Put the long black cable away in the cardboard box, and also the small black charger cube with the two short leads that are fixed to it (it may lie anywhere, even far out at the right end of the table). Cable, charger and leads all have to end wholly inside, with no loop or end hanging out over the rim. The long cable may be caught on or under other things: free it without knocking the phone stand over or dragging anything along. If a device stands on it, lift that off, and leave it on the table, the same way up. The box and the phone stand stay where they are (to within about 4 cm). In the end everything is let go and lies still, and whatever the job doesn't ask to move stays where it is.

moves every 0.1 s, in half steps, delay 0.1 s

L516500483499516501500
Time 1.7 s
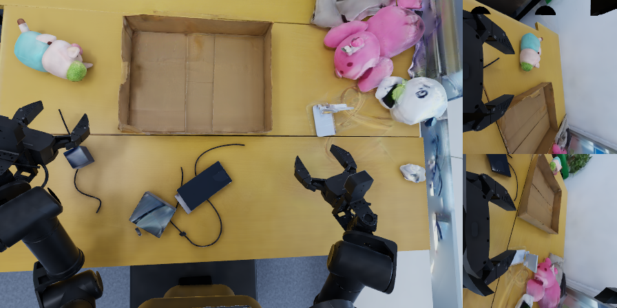C581 R580698277473558576595502532108e580684151 L413700301519558579597501476108e426695181

L533500462497530503500
L533504454496534504500
L534504452496536504500e442482462
L534504452496536504500e444480466
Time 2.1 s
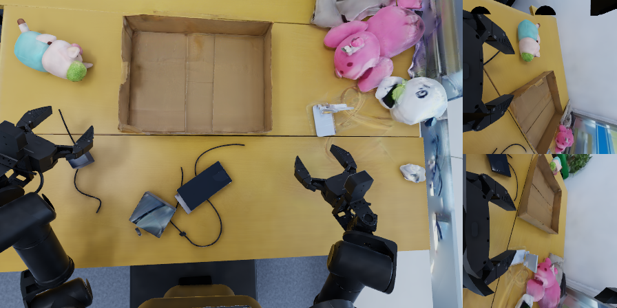C581 R580698277473558576595502532108e580684151 L420700294535560572590501456108e419693176

L532504451496536504500
L535504454494536503500
L533506454494536503500
L533506454496536504500
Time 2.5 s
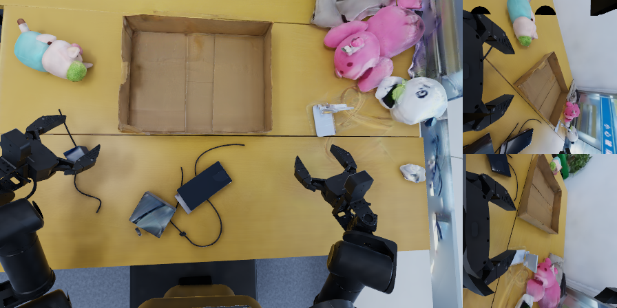C581 R580698277473558576595502532108e580684151 L428700284551563559575501433108e410689171

L530506454496534504500
L530506454496534504500
L531508452497536506500
L531510452497536506500
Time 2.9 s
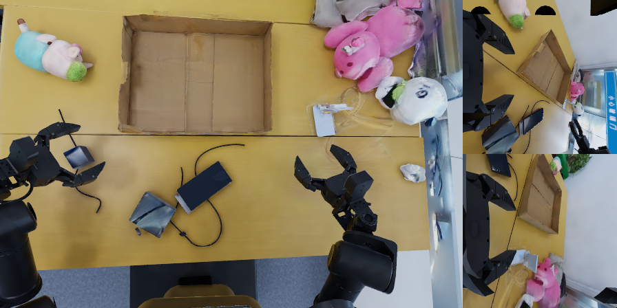C581 R580698277473558576595502532108e580684151 L435701275562565543555502417108e403686169

L530510454497536506500e455470496
L528510452497536506500e449464496
L524512451497536509500
L525514450496536507500
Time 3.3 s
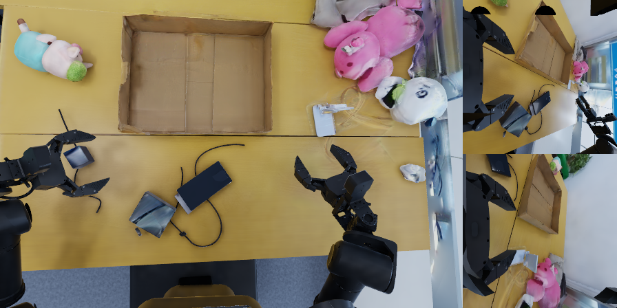C581 R580698277473558576595502532108e580684151 L441702267568568527535503406108e396681168

L524514451497536509500
L523514453499538507500e451456509
L523512453499538507500e445448512
L515518449498536511500
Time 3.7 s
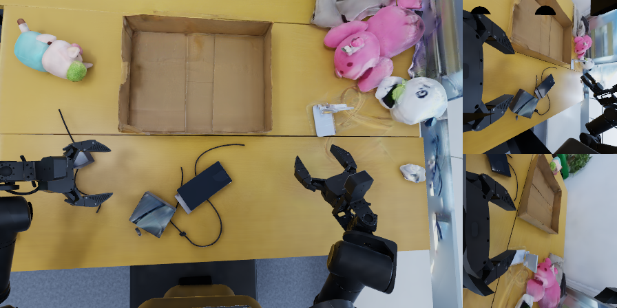C581 R580698277473558576595502532108e580684151 L446704255569572506505503400108e389674170

L520516447499536510500
L518514451500536508500e464458521
L520512453502536510500e460450528
L514514456502534510500
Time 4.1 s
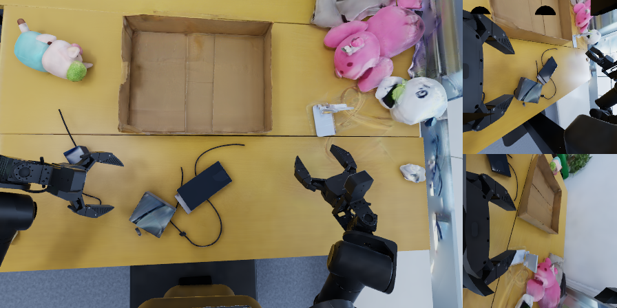C581 R580698277473558576595502532108e580684151 L450707245563577489480502402108e382666174

L517510461500530506500
L512508470500524506500e481468526
L507504484500512503500e477462522
L504504484500510503500
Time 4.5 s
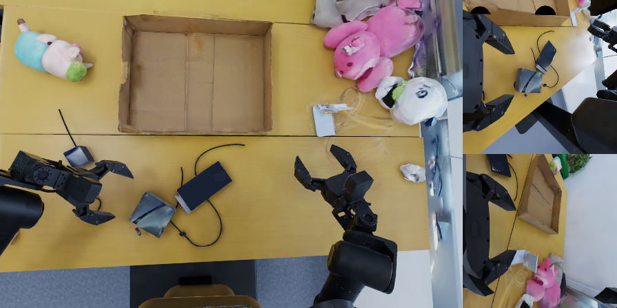C581 R580698277473558576595502532108e580684151 L453709238557579478462502408108e378661178

L505504483500512503500
L507504484500512503500
L507502487500510503500e488478519
L507502487500510503500e486472520
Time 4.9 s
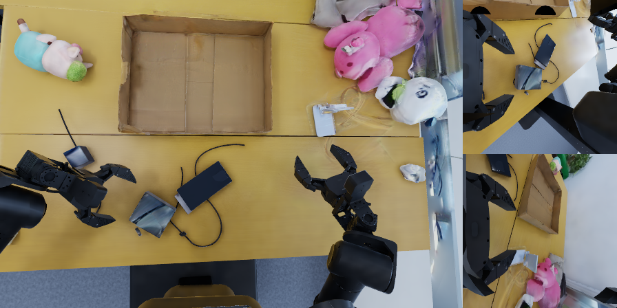C581 R580698277473558576595502532108e580684151 L454710236554580474456501410108e376659180

L504504487502512504500
L507504487500510503500
L504500493
Le496492504
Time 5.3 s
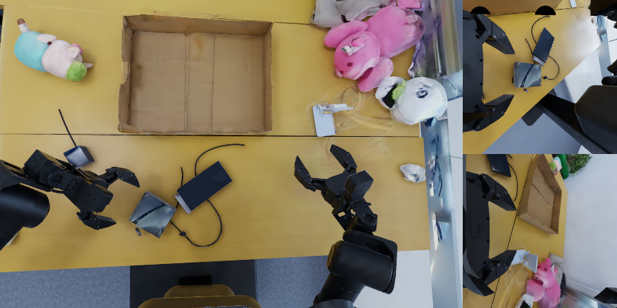C581 R580698277473558576595502532108e580684151 L455711233550582471450500414108e375656183

Le494490503
hold
hold
hold
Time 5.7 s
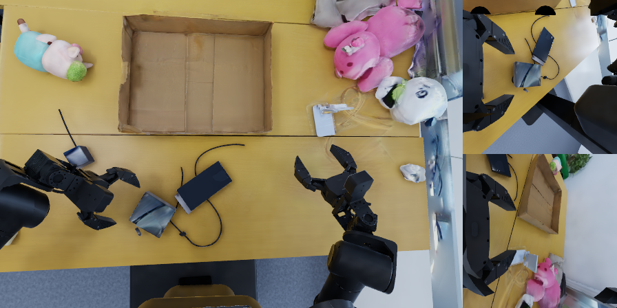C581 R580698277473558576595502532108e580684151 L455710233550582470449499414108e375655184

L511524494
L521548489
L526554484
L524546484
L519536485
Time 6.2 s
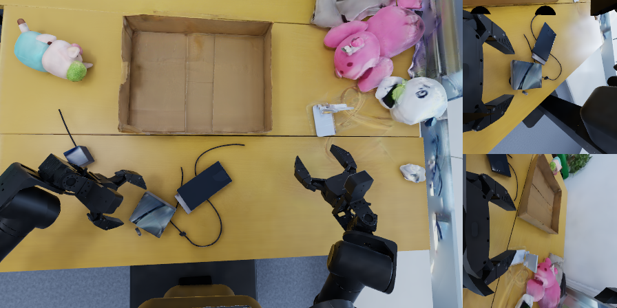C581 R580698277473558576595502532108e580684151 L459719231550582471449500414108e377659183

L511520491
L510516493
L511518494e501502501
L510518493e501502501
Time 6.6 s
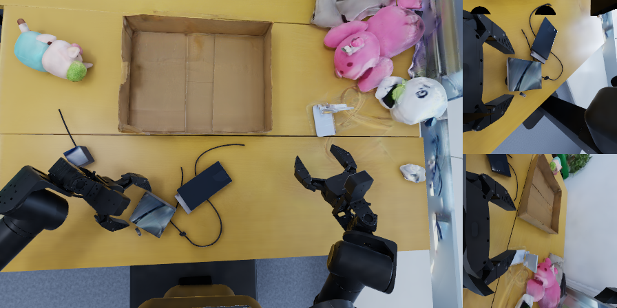C581 R580698277473558576595502532108e580684151 L461723229550582471449500414108e378662183

L505516494
L506514497
L507512496
L507512496
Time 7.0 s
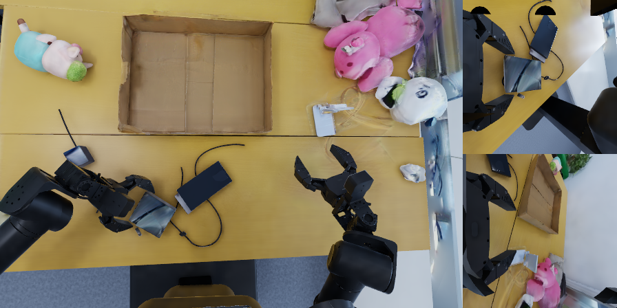C581 R580698277473558576595502532108e580684151 L463726228550582470449500414108e379662183

L507514496
L506510497
L501504499500498500460
L500502500500498500460
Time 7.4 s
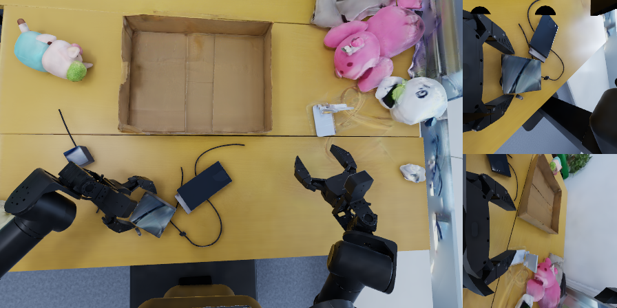C581 R580698277473558576595502532108e580684151 L464728228550582471449500414106e380664183

L499502499500500500460
L500500500500500500460
L499500499500500500460
L499500499500500500460
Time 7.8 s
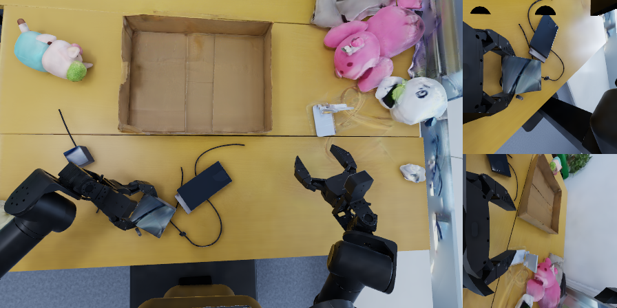C581 R580698277473558576595502532108e580684151 L464728228550582471450500414087e380663183

L499500499500500500460
hold
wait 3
L497472503
L493446504
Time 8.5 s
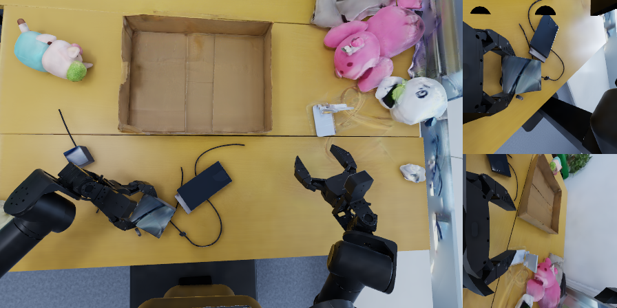C581 R580698277473558576595502532108e580684151 L464728228550582471450500414087e379663182

L495430509
L495428509
L499456507
L500484506
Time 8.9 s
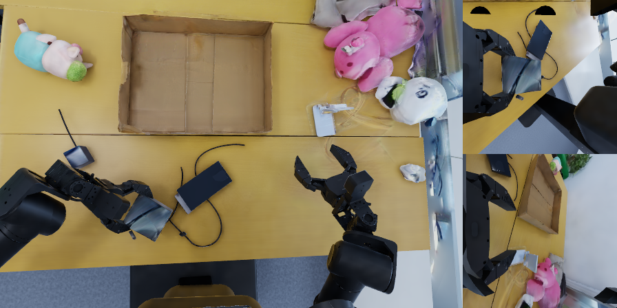C581 R580698277473558576595502532108e580684151 L462715228550581470450499413087e376658183

hold
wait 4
L487500523500494500490
L472500545500488500490
L461502559500486500490
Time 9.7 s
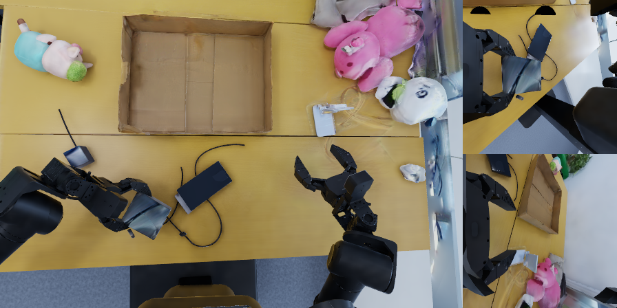C581 R580698277473558576595502532108e580684151 L461714231551581472452500412087e376657184

L459500558500486500490
L459502558500484500490
L461500556500486500490
L464504556500486500490
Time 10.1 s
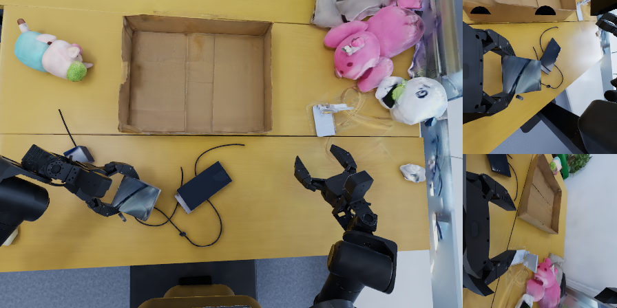C581 R580698277473558576595502532108e580684151 L454714241553581476460499408087e376657185

L462506558503486500490
L466514551500488500490e502500516
L470522543500488500490e505502515
L480534530500492500490
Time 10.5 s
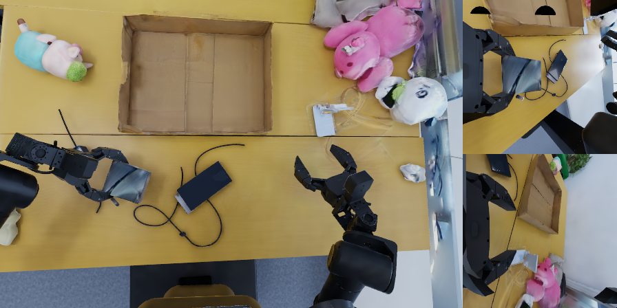C581 R580698277473558576595502532108e580684151 L446717252555581482469500405087e377658188

L486538520
L492532512
L493526510500498500490
L496522507
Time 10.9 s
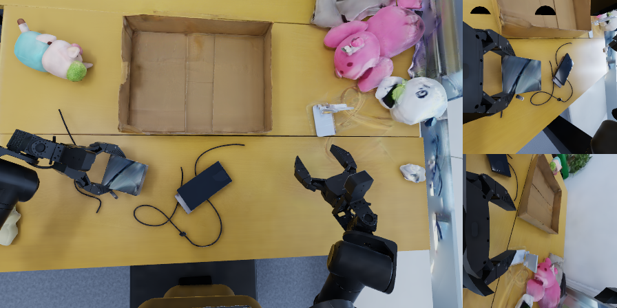C581 R580698277473558576595502532108e580684151 L443723256556581483472500404087e379661189

L497520506
L499516504
L499514504
L499512504
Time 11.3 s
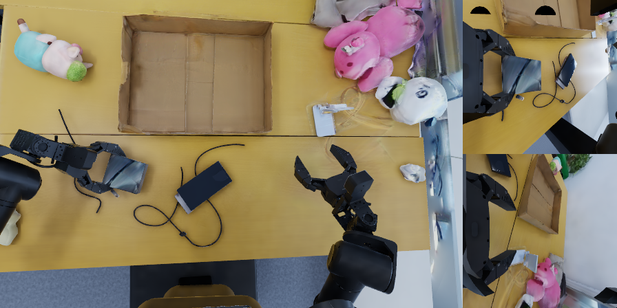C581 R580698277473558576595502532108e580684151 L443726257556581484472500404087e380662190

L497514506e499498504
L499514504500498500490e499496504
L496508502500498500521
L497504500500498500521
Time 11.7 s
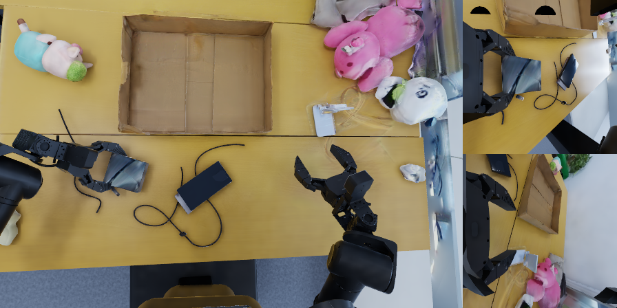C581 R580698277473558576595502532108e580684151 L443729257556581484473500404087e380663191

L497504500499500501519
L497504500499500501511
hold
L499504499
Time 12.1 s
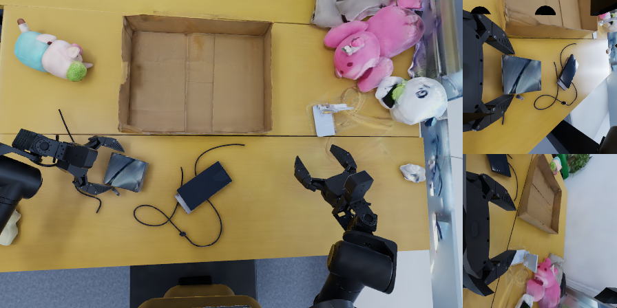C581 R580698277473558576595502532108e580684151 L443729258556581484473500404108e380663191

hold
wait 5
L478466506
L455434513
L445428520504498501477
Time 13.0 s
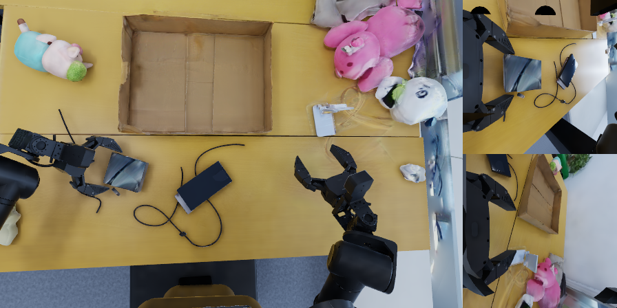C581 R580698277473558576595502532108e580684151 L442728257556581483473499404108e380662191

L455442516503496500477
L459458508500488500480
L456470506500480500490
L452480501500472500500
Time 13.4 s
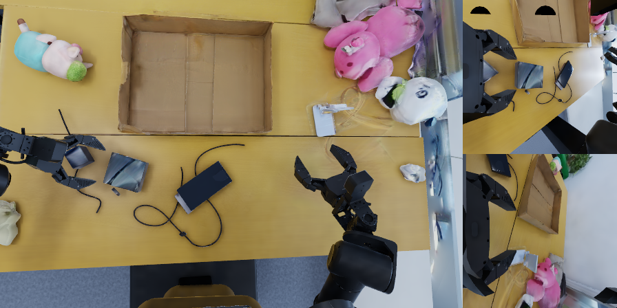C581 R580698277473558576595502532108e580684151 L432715260557581487478500403087e375654189

L450488500500466500500
L452494496499466501500e467388474
L456498491499468501500e483442462
L461502488499470501500
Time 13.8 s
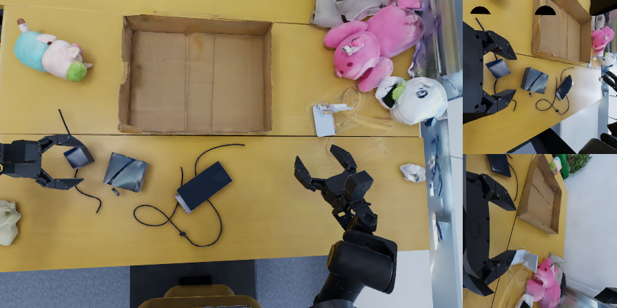C581 R580698277473558576595502532108e580684151 L421711262559581503504501400085e368638181

L460500493499466499500
L465492500501466496500
L463490504501468499500
L466494498501472499500
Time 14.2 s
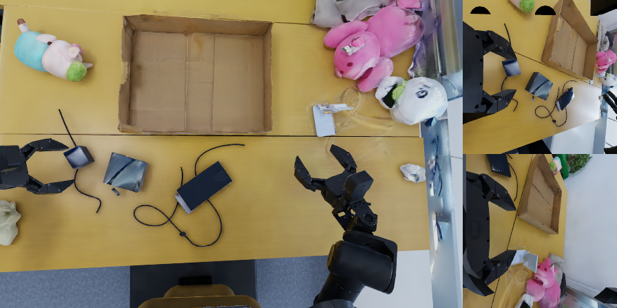C581 R580698277473558576595502532108e580684151 L413712261557580516527500404085e371644169

L472492501501476499500
L477494501501480499500
L487494502503490500500
L492496500500492500500
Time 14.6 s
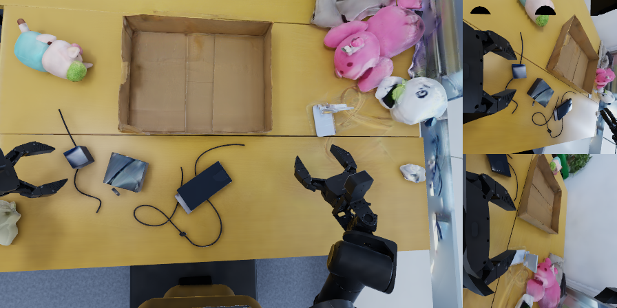C581 R580698277473558576595502532108e580684151 L407711261555580525542500409085e373649161

L490496502500490500500
L489496500501490499500
L489496500501490499500
L487498502500488500500
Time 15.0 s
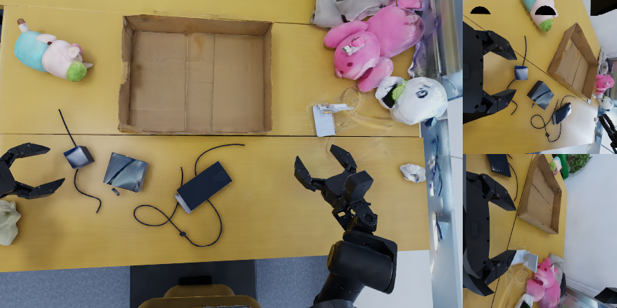C581 R580698277473558576595502532108e580684151 L405711261553580529548499413085e374650159

L490496502500490500500
L496496502
hold
hold
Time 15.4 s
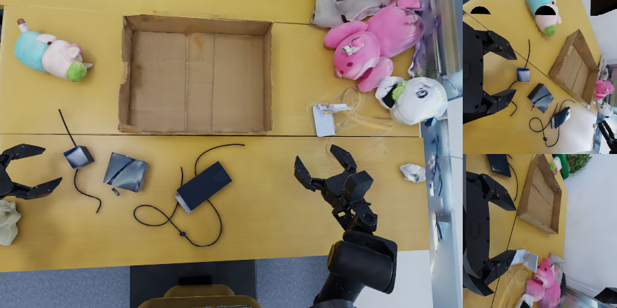C581 R580698277473558576595502532108e580684151 L403711261551580532553499415085e375651157

hold
R479502494499484499500
R454504487498468496500
R449506485497462494500
R446510482496462496500
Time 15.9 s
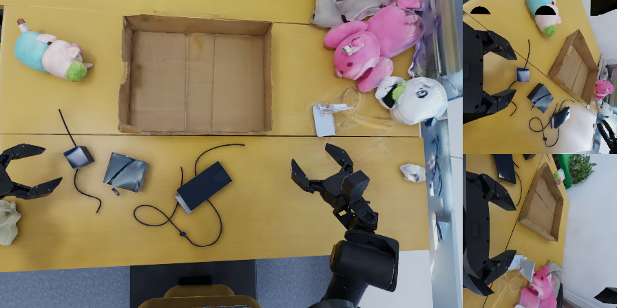C581 R574698275463559572589501545108e585682151 L403711261551580532553499415085e375651157

R447508483496462496500
R446508482494462495500e564468511
R447506483497462494500e563468518
R446508482497462494500
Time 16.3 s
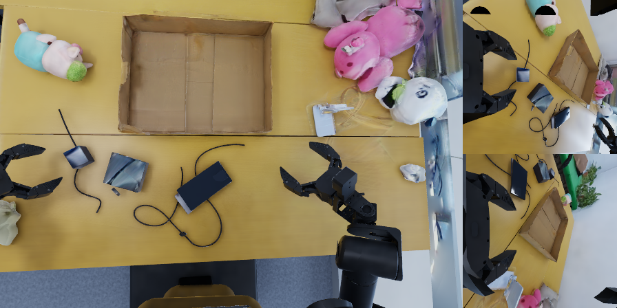C581 R563699272447562558574500567108e597677152 L403711261551580532553499415085e375651157

R446512482496462493500
R446508482497462494500
R447508483497462494500
R449510485497462494500
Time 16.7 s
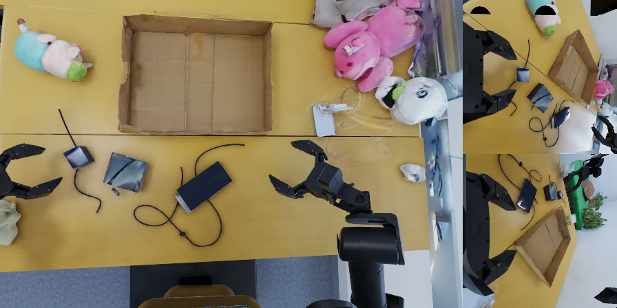C581 R552700268437566541554499584108e607671158 L403711261551580532553499415085e375651157

R449510485498462493500
R450510483500462492500
R451512482500462492500
R453512483500462492500
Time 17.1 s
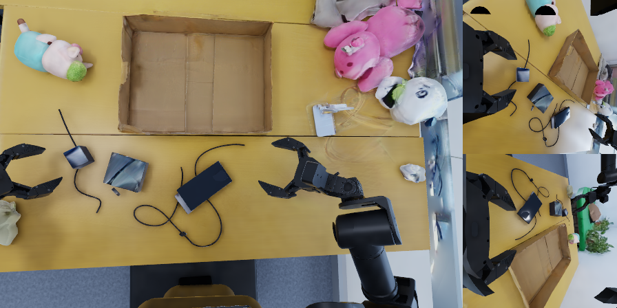C581 R543702265432569525532498595108e614668167 L403711261551580532553499415085e375651157

R456514483500462492500
R456514483501462490500
R456516483500464489500
R456516483500462489500
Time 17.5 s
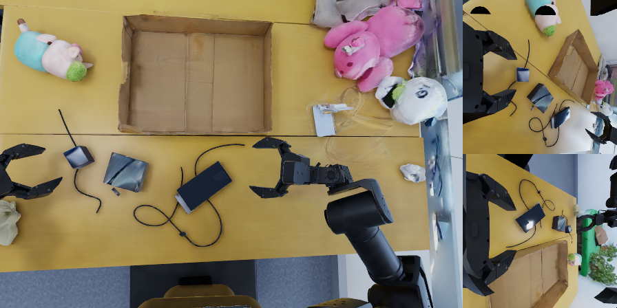C581 R533705261432573504503497600108e619663181 L403711261551580532553499415085e375651157

R457516484501462490500
R457516484504464490500
R456518483504464490500
R454518482502462489500
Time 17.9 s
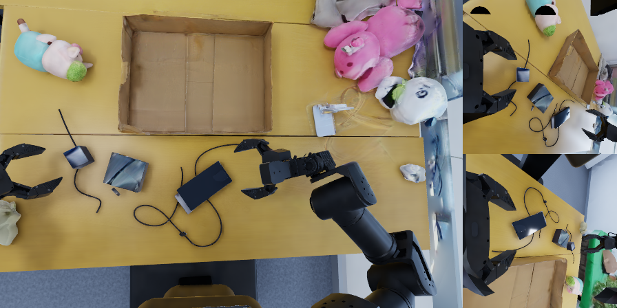C581 R524709257439579488477497597108e617663194 L403711261551580532553499415085e375651157

R471510492500478494500
R473506494501480496500
R476510491501478493500
R470510488503478494500
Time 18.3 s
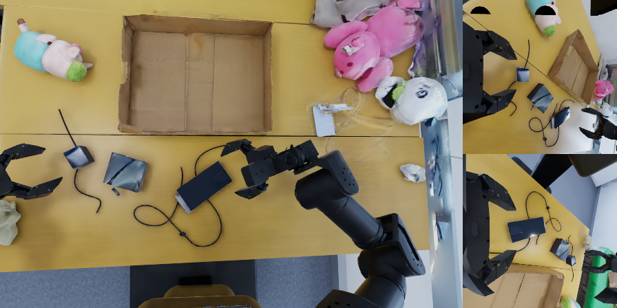C581 R519711254447582478459498591108e613665203 L403711261551580532553499415085e375651157

R483504495501488499500
R486504495500488497500e496490524
R487506496500488497500e495488528
R487506496501488496500
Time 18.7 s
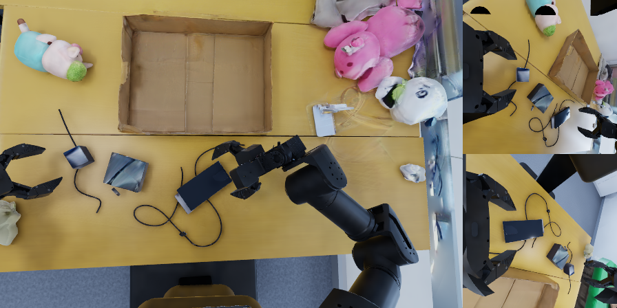C581 R515712252451583473450499586108e610665208 L403711261551580532553499415085e375651157

R489506495501490496500
R487504493500488497500
R489506495500488497500e494490524
R489506498501492499500e498486523
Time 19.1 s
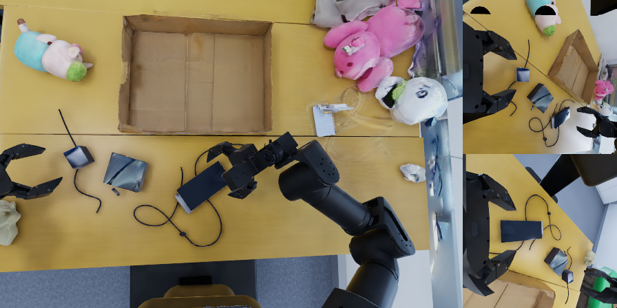C581 R512713251456584469443500582108e608665212 L403711261551580532553499415085e375651157

R496502499
hold
hold
hold
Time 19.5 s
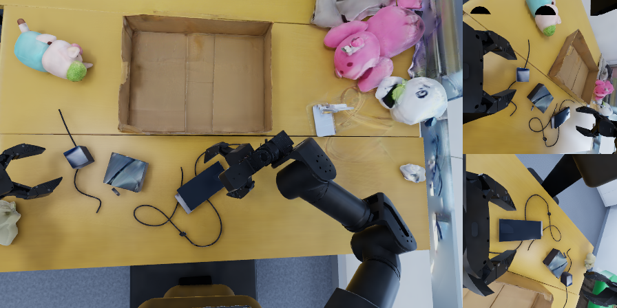C581 R511714251457585469441500581108e607664215 L403711261551580532553499415085e375651157

hold
R487518490500500500492
R474536481500500500492
R469544474499498499493
R475538477
R481530482
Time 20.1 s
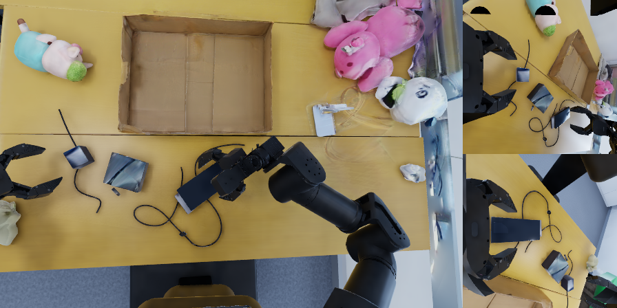C581 R507720248457585469440499580101e605666214 L403711261551580532553499415085e375651157

R488518489
R491514492
R490514493e500500503
R490516490e499500501
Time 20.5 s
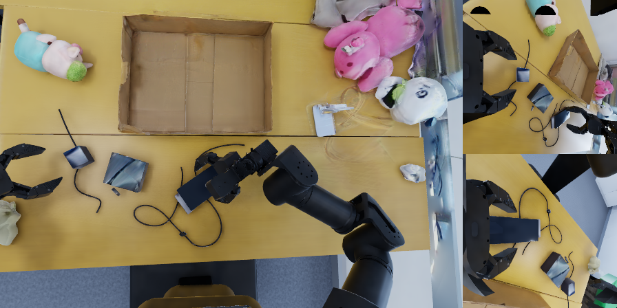C581 R504724246457585469440499580100e604668214 L403711261551580532553499415085e375651157

R493514493
R493512496
R491512495
R493512493
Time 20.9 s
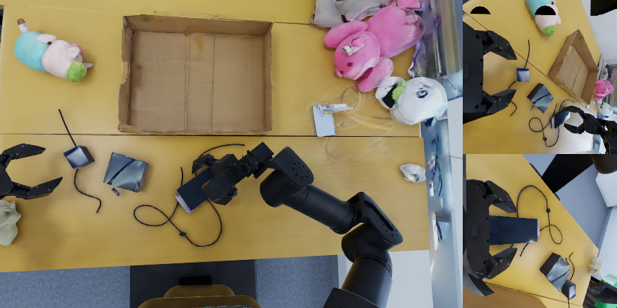C581 R503726245458585469440500580100e603668214 L403711261551580532553499415085e375651157

R494510495
R497506497500502500460
R499502499500502500460
R500502497500500500460
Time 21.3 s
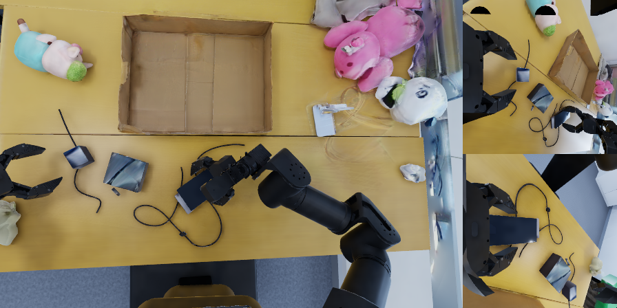C581 R502727244457585469441500580088e603669214 L403711261551580532553499415085e375651157

R500500500500500500460
R500500500500500500460
R500500500500500500460
R500500500500500500460
